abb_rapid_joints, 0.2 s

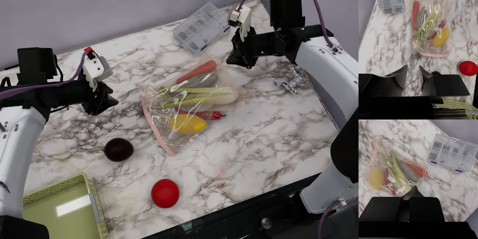R joints -8 109 87 -31 -40 -36, 470 -281 146, 54 57 -62, 68 -73 -7, 0. L joints -14 123 110 -46 48 49, 466 86 160, 16 -79 -59, -98 -21 2, 37. Camera 143 -10 743, 31 -10 -95, -33 -94 -1
T_ROB_R: MoveAbsJ [-8.4,109.0,86.9,-31.4,-39.7,-36.1], vmax, fine, tool0;
T_ROB_R: g_MoveTo 0.0;
T_ROB_L: MoveAbsJ [-13.8,123.1,110.5,-45.8,47.8,48.9], vmax, fine, tool0;
T_ROB_L: g_MoveTo 36.6;

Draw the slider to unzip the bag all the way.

T_ROB_R: MoveAbsJ [-8.1,106.7,84.0,-29.4,-40.4,-38.9], vmax, fine, tool0;
T_ROB_L: g_MoveTo 37.0;
